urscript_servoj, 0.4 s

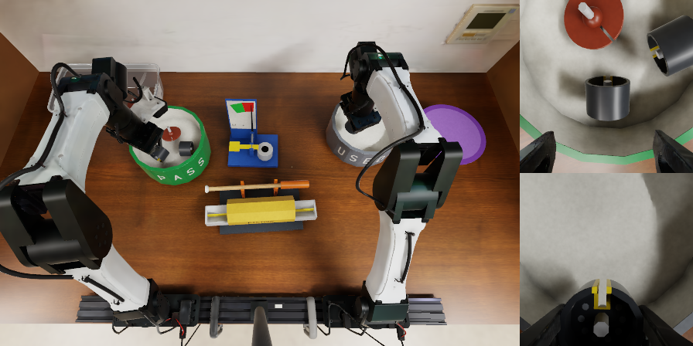R joints 2 133 122 -73 11 74, 480 -262 119, 11 -19 -98, -95 -32 -5, 45. L joints 7 109 95 -67 2 33, 394 293 156, 15 -3 -99, -44 -90 -4, 62. Camera 43 1 785, 39 1 -92, 1 -100 0
servoj([0.0399, 2.3129, 2.1252, -1.2827, 0.1990, 1.2861]) # right
rq_move(131) # right
servoj([0.1302, 1.8986, 1.6592, -1.1771, 0.0379, 0.5771]) # left
rq_move(84) # left

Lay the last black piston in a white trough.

servoj([-0.0049, 2.0441, 1.8059, -1.2467, -0.1532, 1.2982]) # right
rq_move(165) # right
